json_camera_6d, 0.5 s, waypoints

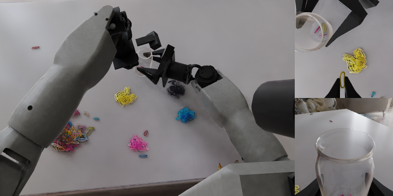R -12 -117 1011, -93 -28 25, 36 -85 39, 54. L -55 -96 917, 14 39 91, 25 87 -42, 6. Camera 938, 7 -39 -92
{"right": {"position": [-0.012, -0.117, 1.011], "rotation": [-0.098, -0.452, -0.886, 0.360, -0.846, 0.392], "gripper": 0.054}, "left": {"position": [-0.055, -0.096, 0.917], "rotation": [0.957, -0.289, -0.022, 0.254, 0.873, -0.416], "gripper": 0.006}}

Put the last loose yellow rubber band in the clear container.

{"right": {"position": [-0.012, -0.117, 1.011], "rotation": [-0.097, -0.452, -0.886, 0.361, -0.846, 0.392], "gripper": 0.050}, "left": {"position": [-0.016, -0.151, 0.923], "rotation": [0.951, -0.298, -0.086, 0.247, 0.895, -0.371], "gripper": 0.005}}
